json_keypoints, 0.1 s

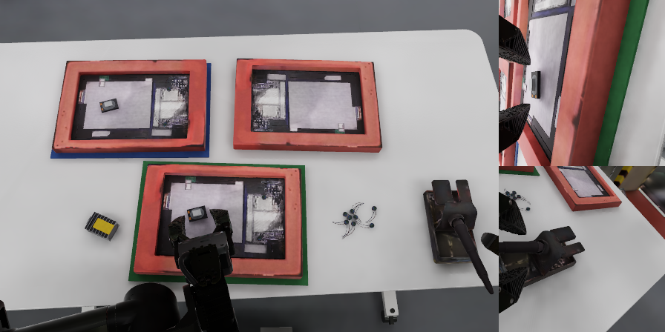R 338 -437 105, 66 26 -70, -25 -81 -53, 43. L 409 78 38, 72 19 -67, -25 97 0, 50. Camera 161 -5 859, 39 -2 -92, -1 -100 2
{"right": {"points": [257.9, -468.0, 189.8, 345.2, -411.9, 122.0, 329.8, -462.9, 88.9]}, "left": {"points": [322.9, 55.7, 117.9, 400.4, 111.8, 37.5, 418.0, 44.4, 37.7]}}

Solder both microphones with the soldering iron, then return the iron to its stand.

{"right": {"points": [260.2, -465.0, 190.5, 347.6, -408.4, 123.3, 332.5, -458.3, 90.0]}, "left": {"points": [322.8, 55.8, 117.8, 400.3, 111.9, 37.5, 418.0, 44.3, 37.7]}}
